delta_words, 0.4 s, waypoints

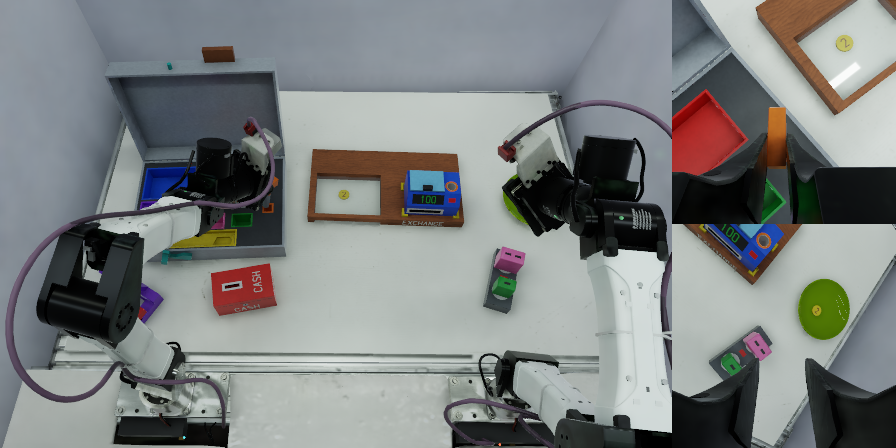R 320 680 425, -19 69 70, 75 -35 56, 36. L -142 847 568, 51 54 67, 78 3 -62, 14. Camera 976, 0 87 49, 100 0 0

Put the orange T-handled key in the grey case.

R right 0 tipaway 0 open 1 L right 3 down 11 near 1 tipaway 0 close 14
